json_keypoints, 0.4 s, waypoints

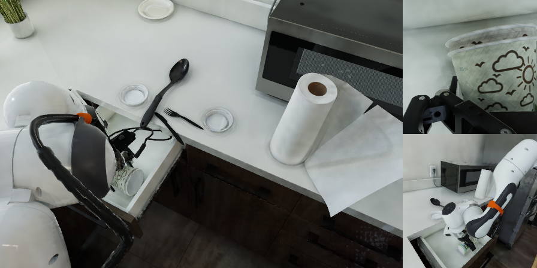R 427 316 -130, -5 -43 -90, -100 9 1, 88. Camera 164 -146 794, 49 30 -82, 52 -85 0
{"arm": {"points": [432.8, 367.4, -21.7, 481.0, 311.2, -130.6, 373.4, 321.1, -129.6]}}

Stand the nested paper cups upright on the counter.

{"arm": {"points": [429.4, 366.5, -21.4, 482.6, 314.5, -129.9, 374.6, 314.8, -129.3]}}
